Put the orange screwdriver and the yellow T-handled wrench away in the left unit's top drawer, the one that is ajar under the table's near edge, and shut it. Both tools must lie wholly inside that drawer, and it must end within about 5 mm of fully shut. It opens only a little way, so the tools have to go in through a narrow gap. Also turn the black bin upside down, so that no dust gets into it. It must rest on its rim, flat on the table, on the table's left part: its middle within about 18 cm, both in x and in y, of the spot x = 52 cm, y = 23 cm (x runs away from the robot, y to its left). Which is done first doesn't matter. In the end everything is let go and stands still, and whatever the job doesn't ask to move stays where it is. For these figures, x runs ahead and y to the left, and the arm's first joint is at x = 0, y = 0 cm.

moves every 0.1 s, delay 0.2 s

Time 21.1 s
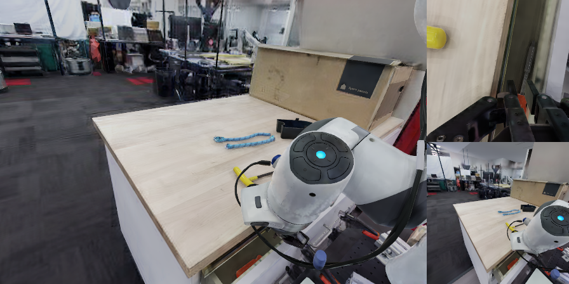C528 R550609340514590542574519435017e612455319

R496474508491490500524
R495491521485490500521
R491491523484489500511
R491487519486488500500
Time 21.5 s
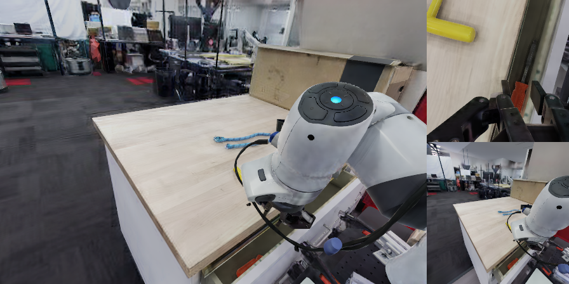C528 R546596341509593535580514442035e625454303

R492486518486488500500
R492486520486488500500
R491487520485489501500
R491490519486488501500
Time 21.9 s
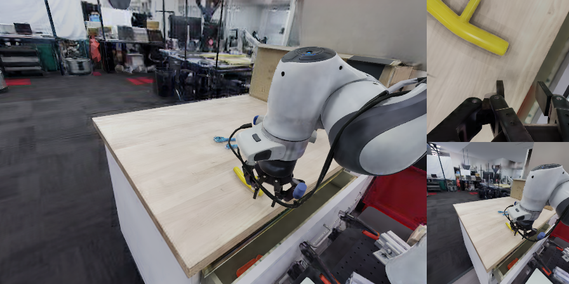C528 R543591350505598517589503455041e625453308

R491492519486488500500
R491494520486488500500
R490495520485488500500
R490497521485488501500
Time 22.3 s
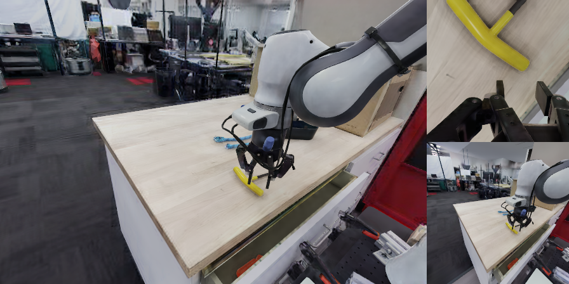C528 R539587359504600498596496472041e623453316

R490497521486488500500
R490497521486489500500
R490496521486489500500
R490496522486488501500
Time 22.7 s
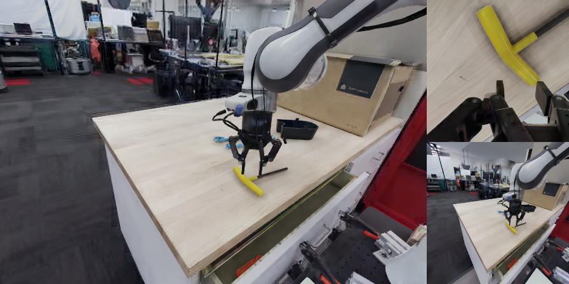C528 R536585368506598479599492491041e615455327

R491496522486488501500
R490496521486488500500
R490496522486488500500
R491496520487489500500
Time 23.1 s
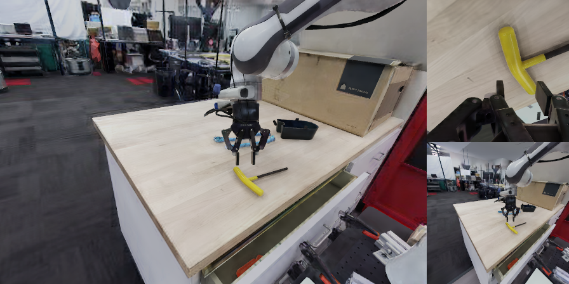C528 R532584377510591461599493510041e606461340

R494497518489491500500
R495497514492493500500
R496498507496496499500
R497499506497496499500
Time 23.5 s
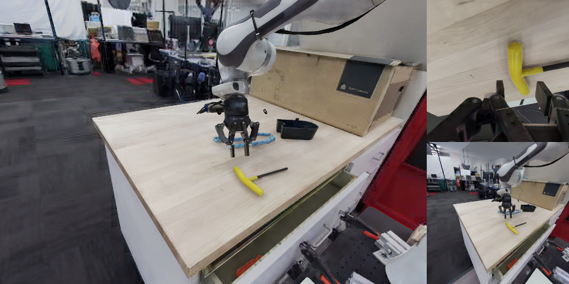C528 R529582386517583447596497527041e599470353

R498499506496496500500
R497499508495496500500e498514518
R497500507496496500500e500514519
R497499507496496500500
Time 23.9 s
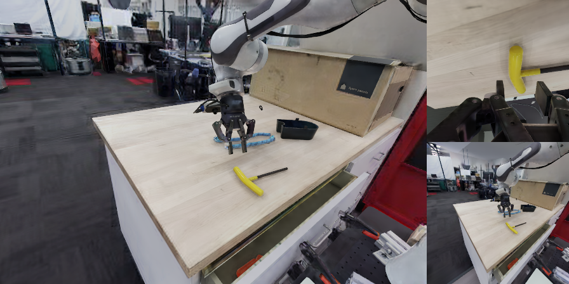C528 R528582388520580444595498531041e596474357

R497498506496497499500
R497499505497497499500
R499500503
hold
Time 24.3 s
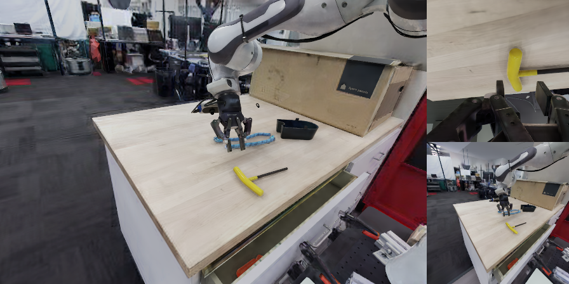C528 R527582391523577440593500536041e595479363

hold
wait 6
R502511496
R504522492500499500500
R505529489
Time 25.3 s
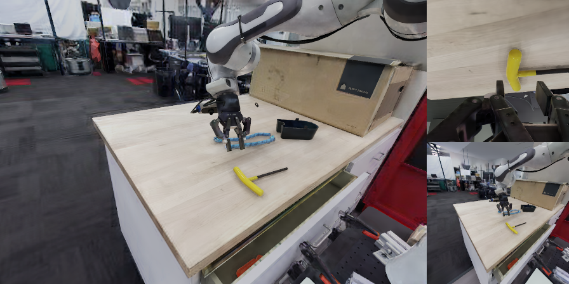C528 R527582391524576440593500537041e594480364

R504526489
R503518492e508502508
R502514493e510502509
R502511495
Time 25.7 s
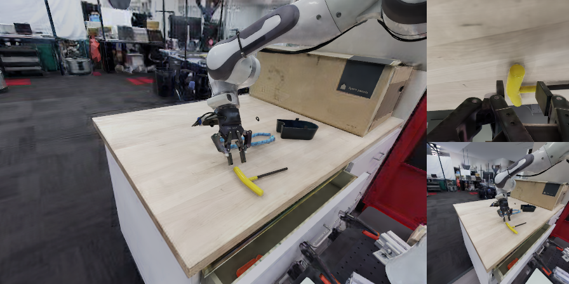C528 R529593386525576441592499538041e595481364

R502511495
R499506496500499501460
R498501499500499501460
R499499502500500500462e508503509
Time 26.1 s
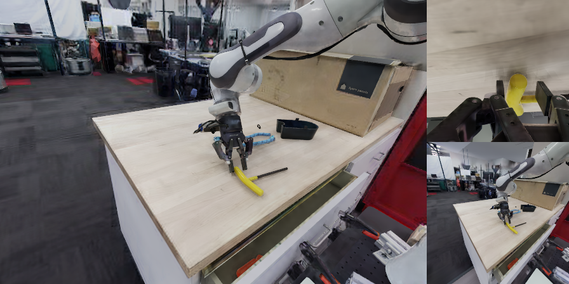C528 R530597384525576440593500538040e597481366

R500500501500500500472e510504510
R500500501500500500480
R499500500500500500480
R498488499500500500480
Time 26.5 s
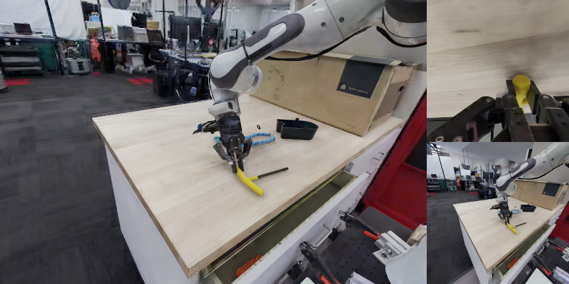C528 R530597384525577441592500538020e598482368

R499476500
R502467501
R501467499
R500483498e510497502
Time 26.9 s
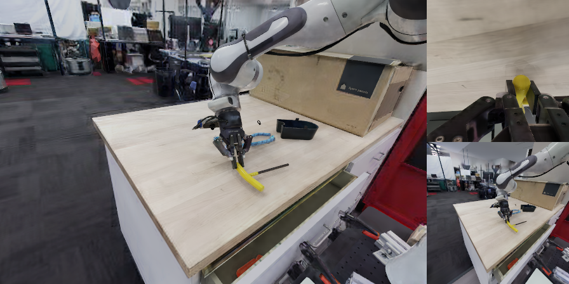C528 R530591384525577441592500538020e599480367

R500496500e508502507
R502503502
R501501502
R499498500
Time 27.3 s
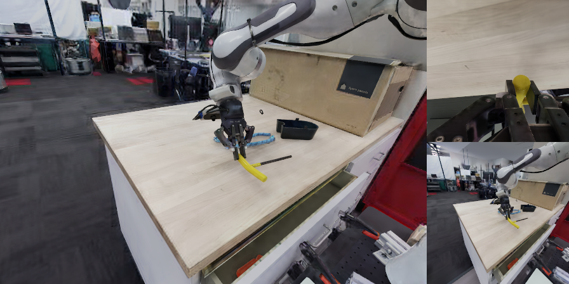C528 R530585384524576440593500538020e602478366

R500498501
hold
hold
hold
